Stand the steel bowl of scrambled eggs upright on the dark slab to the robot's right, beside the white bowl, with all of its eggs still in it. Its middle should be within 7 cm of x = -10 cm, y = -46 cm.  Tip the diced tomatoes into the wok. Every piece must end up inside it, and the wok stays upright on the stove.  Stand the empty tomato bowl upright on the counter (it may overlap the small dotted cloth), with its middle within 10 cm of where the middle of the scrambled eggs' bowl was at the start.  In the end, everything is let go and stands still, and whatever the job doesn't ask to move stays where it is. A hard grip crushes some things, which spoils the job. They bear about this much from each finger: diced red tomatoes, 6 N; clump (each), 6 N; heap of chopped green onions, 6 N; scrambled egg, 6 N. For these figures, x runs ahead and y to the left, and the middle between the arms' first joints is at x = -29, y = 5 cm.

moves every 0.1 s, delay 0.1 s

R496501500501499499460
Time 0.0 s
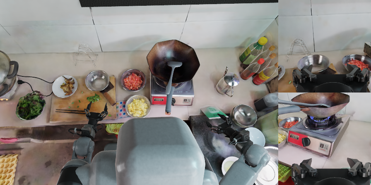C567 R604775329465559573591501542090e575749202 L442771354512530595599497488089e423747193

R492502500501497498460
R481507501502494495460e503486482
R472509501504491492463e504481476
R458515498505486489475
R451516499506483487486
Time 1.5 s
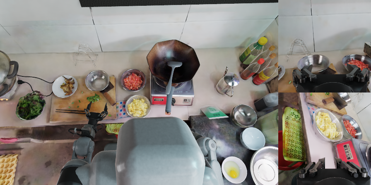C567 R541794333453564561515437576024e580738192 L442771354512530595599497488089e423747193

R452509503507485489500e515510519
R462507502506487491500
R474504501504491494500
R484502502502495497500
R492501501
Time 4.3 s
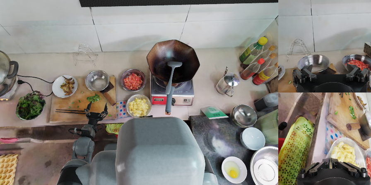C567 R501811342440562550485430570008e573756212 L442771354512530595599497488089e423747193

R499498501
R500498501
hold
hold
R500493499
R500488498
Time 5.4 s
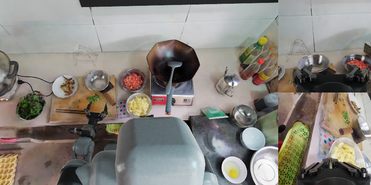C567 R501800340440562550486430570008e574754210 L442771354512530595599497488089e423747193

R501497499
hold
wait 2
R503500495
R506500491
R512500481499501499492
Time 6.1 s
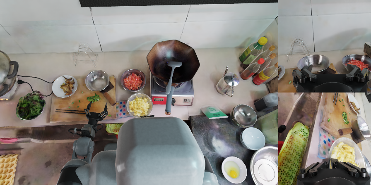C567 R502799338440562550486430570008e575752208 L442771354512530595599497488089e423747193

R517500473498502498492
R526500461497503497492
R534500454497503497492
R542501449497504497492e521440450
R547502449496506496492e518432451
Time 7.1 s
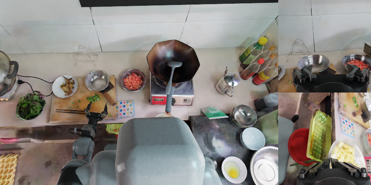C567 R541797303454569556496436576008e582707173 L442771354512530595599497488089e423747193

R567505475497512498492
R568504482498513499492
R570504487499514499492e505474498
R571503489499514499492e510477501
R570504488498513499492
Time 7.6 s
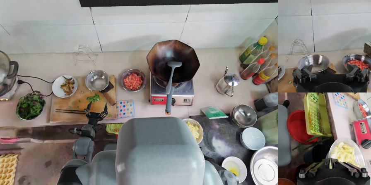C567 R575797295469570564514437576008e582690169 L442771354512530595599497488089e423747193

R567503491499513498492
R565502492499513498492
R554503493500511499492e510493504
R546504494500509499492e512494505
R530509495499505500492
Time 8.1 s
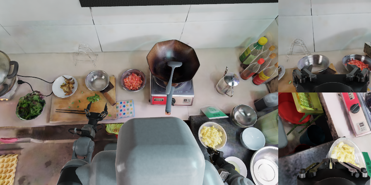C567 R605798292484571569530437572008e585686170 L442771354512530595599497488089e423747193

R520512497499503500492
R510515499
R505517500500501500492
R503515500
R502512501
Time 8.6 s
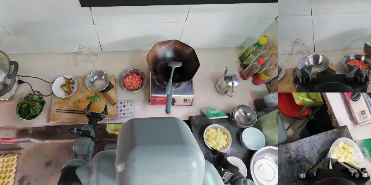C567 R612804290487571569533438571008e588689171 L442771354512530595599497488089e423747193

R501507501
R501503500
R501502499
R501502499
R501502498
R501502498
R501502498
R501502499
R500502499
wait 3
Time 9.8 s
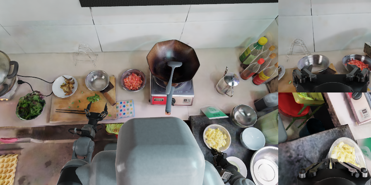C567 R613806291487571569533438571008e589691172 L442771354512530595599497488089e423747193

R500500499500500500520 L501501501500501502460
R500500499500500500520 L502502503500503503460
R500500500500500500517 L506505506499506507460
R500500500500500500505 L508509508498509510465e469501517
R501495496 L512511512498513514476e459501526
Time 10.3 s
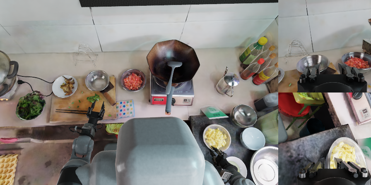C567 R613807290487571569533438571027e588690172 L443773356516532594598504482042e418747196

R502491492 L513514515498516518488
R504483485e497474496 L515515518498518521500
R505477480e496465496 L516517520498520523500
R505469478 L517518521498521524500
R505463481 L516519521497521524500
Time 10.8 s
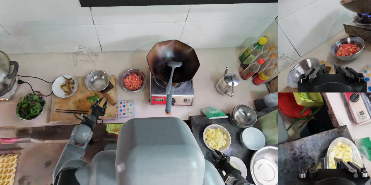C567 R614799284486571569533438571027e587681170 L451780364530544585581536453024e396746216

R505459486 L517518521497521524500
R504460489e493451504 L516517521498520524500
R502470492e499457507 L516518521497520524500
R500481493 L516518521497521524500
R499491498 L514517523498521525500
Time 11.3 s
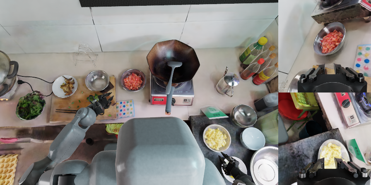C567 R615782279487571569533438571027e583662171 L459790373536563569536559427024e383742246

R501496500 L514518522498521524500e507496557
Re510487508 L514515520498518521500e513499550
Re512484510 L514514518498516519500
R497502499 L511512514498513516500
R498501500 L508510511498511513500
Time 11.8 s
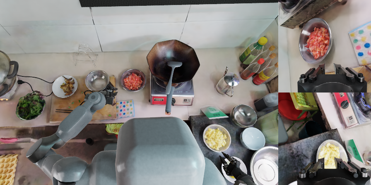C567 R616781279487571569533438571027e586656173 L465798382529578555486560421024e386740272

L505507507499507508500
Re509489508 L503504506500504505500
Re509489508 L502503502499502503500
R498502498 L502501500
hold
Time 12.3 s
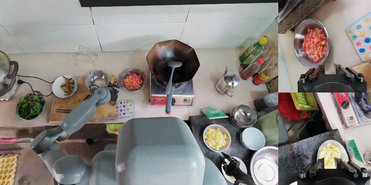C567 R615781279487571569533438571027e587655175 L467800385525582551472557423024e389738280

hold
hold
hold
hold
hold
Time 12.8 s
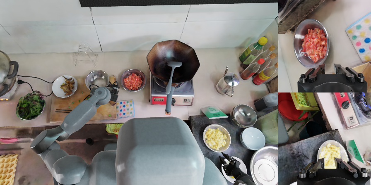C567 R615781279487571569533438571027e588654175 L467800385525582551472557422024e389739280

hold
L505501500500501499500
L510502499500501498500
L523504497499503495500
L532507495497504494500
L528511499498504495500
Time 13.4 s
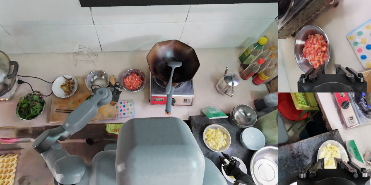C567 R615781279487571569533438571027e588654175 L474802384530582549472557423024e391740281

L522513504499503497500
L512516508
L509517509
L505515509
L505513508
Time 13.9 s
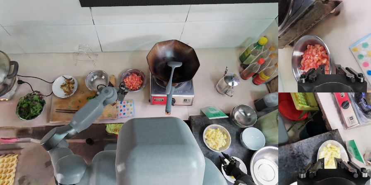C567 R615781279487571569533438571027e588654175 L483809386535581547472557423024e398743284

L504509507500499500493
L503508506500499500493
L502504504500500500478
L500502502500500500481
L500499501501500500490
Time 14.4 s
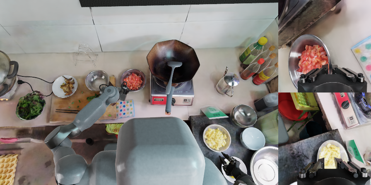C567 R615781279487571569533438571027e588654175 L485813388535582546472556422009e401745286

L499500500500500500492
L499501500500500499492
L500500500500500499492
hold
L498501500
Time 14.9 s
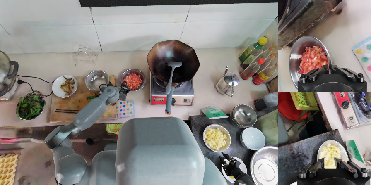C567 R615781279487571569533438571027e588654175 L485812389535581547472557423008e401744285

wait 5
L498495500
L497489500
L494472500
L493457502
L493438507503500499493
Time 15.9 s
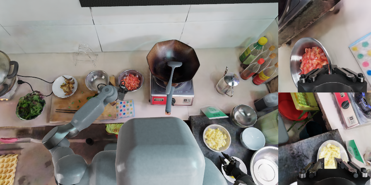C567 R615781279487571569533438571027e588654175 L481809387534583544472554421007e398742286

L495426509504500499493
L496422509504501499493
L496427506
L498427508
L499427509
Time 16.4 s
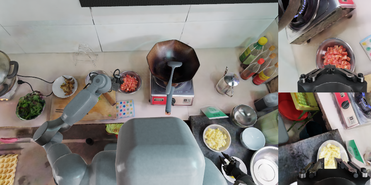C567 R615781279487571569533438571027e588654175 L477776389534582546472555421000e392734291

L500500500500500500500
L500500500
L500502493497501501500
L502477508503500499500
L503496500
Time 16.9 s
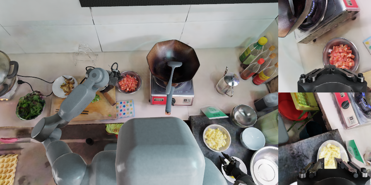C567 R615781279487571569533438571027e588654175 L475767390534582545472555421000e392730294

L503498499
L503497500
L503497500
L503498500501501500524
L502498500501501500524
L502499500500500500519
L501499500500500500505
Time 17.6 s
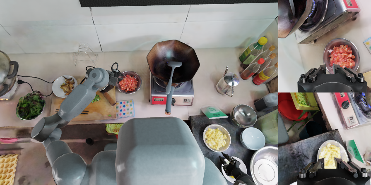C567 R615781279487571569533438571027e588654175 L476766390534582546472555421021e392730295

hold
hold
hold
L497506499
L494511497501499501500
L488525493501499502500
